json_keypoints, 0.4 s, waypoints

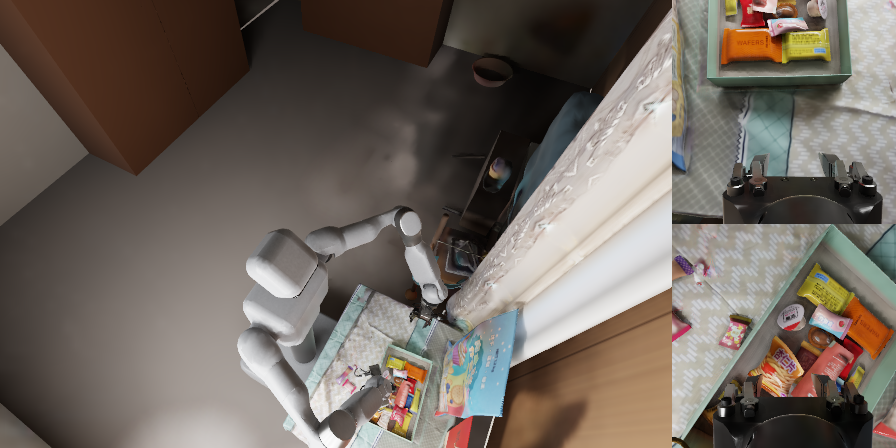R 448 -28 108, 15 21 -97, 73 64 25, 55. L 461 301 130, 0 -20 -98, -100 -8 2, 56. Camera 367 -347 1858, -25 47 -84, 88 47 0
{"right": {"points": [430.3, -53.2, 224.4, 420.8, -52.1, 99.0, 475.5, -4.0, 117.9]}, "left": {"points": [460.8, 325.2, 247.7, 422.6, 298.4, 130.8, 498.4, 304.4, 129.4]}}

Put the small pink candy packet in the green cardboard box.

{"right": {"points": [320.3, -76.1, 221.0, 312.3, -101.7, 98.1, 339.2, -31.6, 104.8]}, "left": {"points": [460.9, 325.2, 247.7, 422.5, 298.2, 130.8, 498.8, 304.3, 129.4]}}
